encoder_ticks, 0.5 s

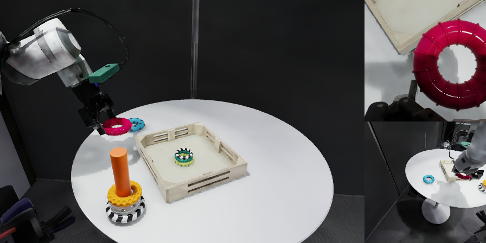R joints 4 13 21 -135 -47 141 -64, 495 165 133, 25 -34 -91, -80 -60 1, 86. Camera 187 -491 533, 61 63 -48, 72 -70 1
2093,2193,2292,517,1515,3657,1324,86

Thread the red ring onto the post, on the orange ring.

2039,1991,2283,365,1639,3682,1195,74
